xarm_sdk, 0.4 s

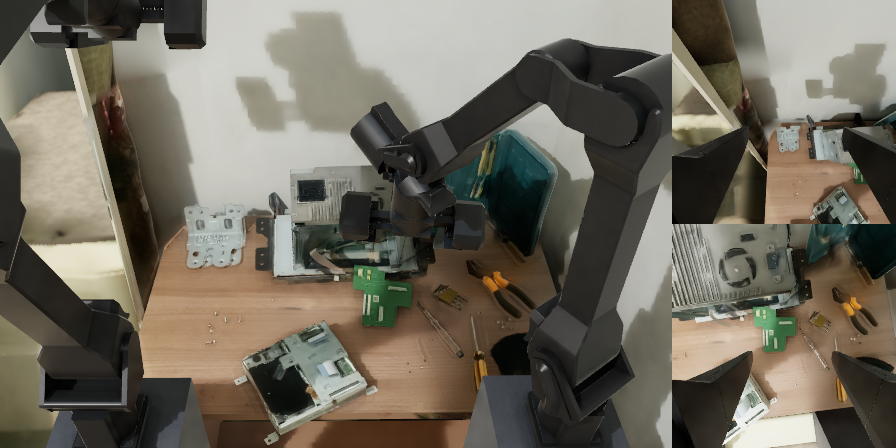R 287 -102 200, 43 -4 -90, -12 -99 -1, 75. L 354 233 474, 75 -3 -66, -4 -100 0, 86. Camera -348 6 802, 74 -1 -67, -1 -100 0
right.set_servo_cartesian([286.9, -101.7, 200.5, -179.1, -25.3, -7.5])
right.set_gripper_position(741)
left.set_servo_cartesian([353.9, 232.5, 474.4, 179.6, -48.6, -1.9])
left.set_gripper_position(850)

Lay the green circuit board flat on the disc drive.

right.set_servo_cartesian([284.5, -73.6, 99.6, -179.1, -22.5, -8.5])
right.set_gripper_position(701)
